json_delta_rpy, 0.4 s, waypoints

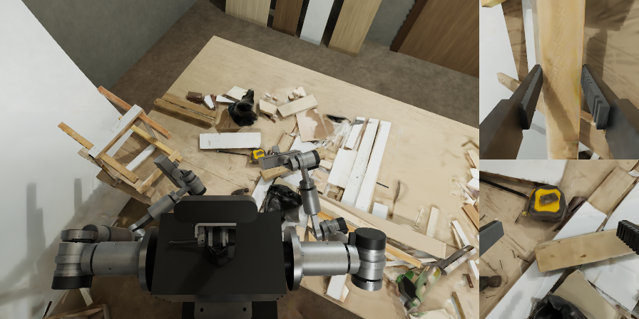R 505 -197 192, 57 11 -82, 23 -97 3, 92. L 483 312 108, 46 54 -71, -43 -56 -71, 29. Camera -144 -38 1314, 49 -1 -87, -1 -100 1

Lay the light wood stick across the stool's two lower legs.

{"right": {"position": {"x": 50.9, "y": 31.8, "z": -70.8}, "rotation": {"roll": 1.8, "pitch": 0.5, "yaw": -2.1}}, "left": {"position": {"x": 40.0, "y": 63.9, "z": -18.9}, "rotation": {"roll": 6.4, "pitch": -8.2, "yaw": 5.8}, "grip": 0.00}}
